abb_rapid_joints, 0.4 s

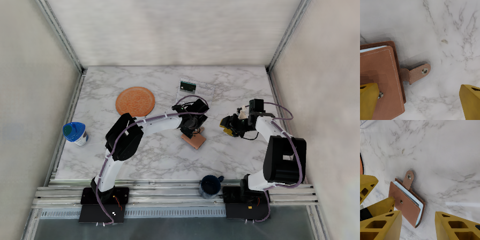R joints -5 85 46 -34 -41 26, 295 -226 82, 29 62 -73, -33 -65 -69, 31. L joints -53 123 95 -35 -5 -99, 317 -103 56, 32 -31 -90, 65 -61 44, 75. Camera -173 -10 954, 51 -1 -86, -1 -100 1
T_ROB_R: MoveAbsJ [-5.1,84.7,46.2,-34.2,-40.8,26.0], vmax, fine, tool0;
T_ROB_R: g_MoveTo 30.6;
T_ROB_L: MoveAbsJ [-52.9,123.4,94.9,-35.2,-5.0,-99.0], vmax, fine, tool0;
T_ROB_L: g_MoveTo 75.3;

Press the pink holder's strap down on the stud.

T_ROB_R: MoveAbsJ [-1.9,83.3,42.5,-26.7,-38.4,34.1], vmax, fine, tool0;
T_ROB_R: g_MoveTo 29.9;
T_ROB_L: MoveAbsJ [-45.1,110.9,73.6,-20.8,13.7,-70.2], vmax, fine, tool0;
T_ROB_L: g_MoveTo 20.5;
